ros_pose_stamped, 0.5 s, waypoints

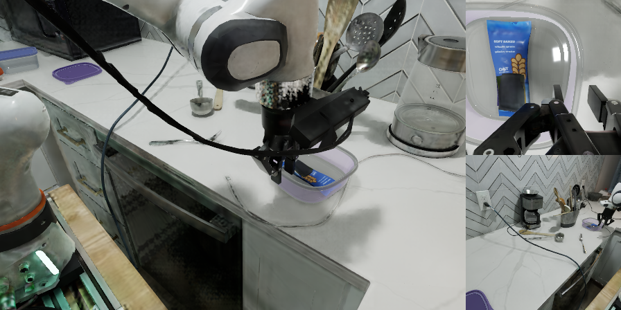R 413 -318 53, 12 2 -99, -99 5 -11, 33. Camera 33 -603 430, 54 61 -58, 74 -67 -2
pose: {position: {x: 0.4129, y: -0.3180, z: 0.0529}, orientation: {x: -0.689, y: 0.722, z: -0.033, w: 0.049}}
gripper: {position: 0.0332}

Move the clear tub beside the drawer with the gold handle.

pose: {position: {x: 0.4135, y: -0.3229, z: 0.0467}, orientation: {x: -0.687, y: 0.724, z: -0.045, w: 0.041}}
gripper: {position: 0.0343}
